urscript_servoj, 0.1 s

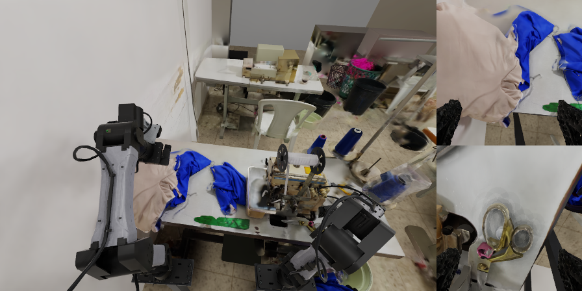R joints -53 88 52 -52 -7 29, 169 -409 55, 12 5 -99, -98 -13 -12, 94. L joints 12 76 100 -84 5 11, 276 265 324, 49 2 -87, -1 -100 -3, 94. Camera -127 30 817, 69 2 -72, 5 -100 2
servoj([-0.9265, 1.5325, 0.9113, -0.9107, -0.1228, 0.5043]) # right
rq_move(0) # right
servoj([0.2021, 1.3332, 1.7417, -1.4630, 0.0874, 0.1943]) # left
rq_move(0) # left

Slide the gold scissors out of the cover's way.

servoj([-0.9248, 1.5425, 0.9148, -0.9121, -0.1233, 0.5014]) # right
